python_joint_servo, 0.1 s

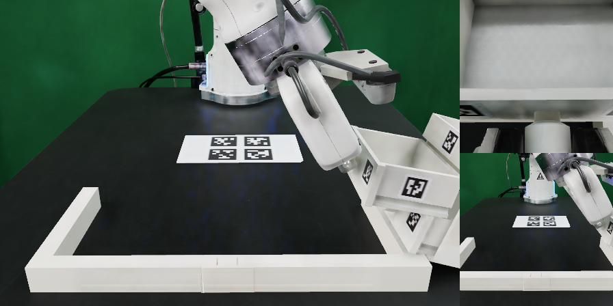R joints 6 32 -4 -112 50 136 101, 606 84 120, 2 51 -86, 100 -5 0, 18. Camera 1018 -33 296, -92 1 -39, 2 100 -2
arm.servo_j([0.103, 0.552, -0.065, -1.955, 0.864, 2.367, 1.760])
arm.gripper.move(0.018)

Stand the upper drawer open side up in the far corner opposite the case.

arm.servo_j([0.086, 0.496, -0.079, -2.007, 0.847, 2.338, 1.733])
arm.gripper.move(0.000)
